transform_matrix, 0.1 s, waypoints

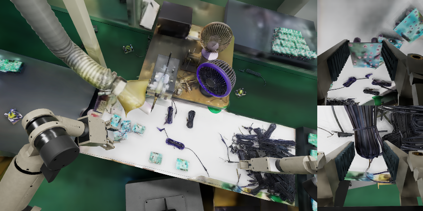R 282 -276 61, -1 -2 -100, -22 -98 2, 37. L 449 231 69, 4 -36 -93, 99 11 0, 42. Camera 325 140 703, 35 -13 -93, -11 -99 10
right matrix: 0.975 -0.220 -0.012 0.282 -0.220 -0.975 -0.023 -0.276 -0.007 0.025 -1.000 0.061; gripper: 0.037
left matrix: -0.101 0.994 0.039 0.449 0.925 0.108 -0.365 0.231 -0.367 0.000 -0.930 0.069; gripper: 0.042

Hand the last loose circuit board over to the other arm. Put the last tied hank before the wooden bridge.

right matrix: 0.925 -0.379 0.024 0.358 -0.379 -0.918 0.118 -0.245 -0.022 -0.119 -0.993 0.060; gripper: 0.033
left matrix: 0.056 0.998 -0.019 0.411 0.927 -0.059 -0.371 0.157 -0.371 0.003 -0.929 0.073; gripper: 0.000
